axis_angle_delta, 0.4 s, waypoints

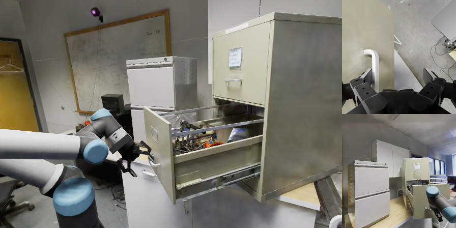R 258 -74 200, 21 -57 -80, -69 49 -53, 85. Camera -245 -558 594, 81 54 -23, 54 -84 -5

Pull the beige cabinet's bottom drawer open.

position: -2.3 1.7 -0.1; rotation: 0.37 0.92 0.15 0.2
